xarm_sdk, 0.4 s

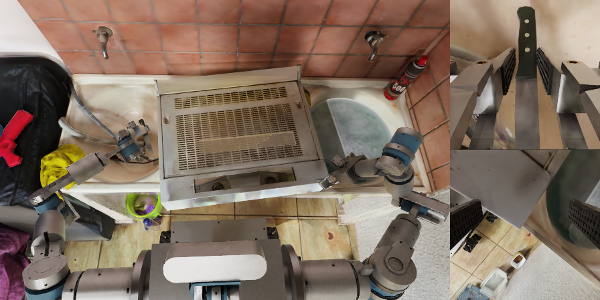R 341 -400 172, 28 4 -96, 62 -77 15, 92. L 666 350 -99, 50 3 -87, 39 -90 19, 25. Camera 33 -8 1133, 39 -3 -92, -4 -100 1
right.set_servo_cartesian([341.4, -399.9, 171.5, 171.2, -13.7, 40.7])
right.set_gripper_position(841)
left.set_servo_cartesian([666.2, 350.3, -98.8, 167.6, -27.5, 29.0])
left.set_gripper_position(230)

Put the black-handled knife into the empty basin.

right.set_servo_cartesian([340.6, -403.4, 171.6, 171.2, -13.7, 40.7])
left.set_servo_cartesian([666.0, 350.3, -105.6, 167.6, -27.6, 29.2])
left.set_gripper_position(0)
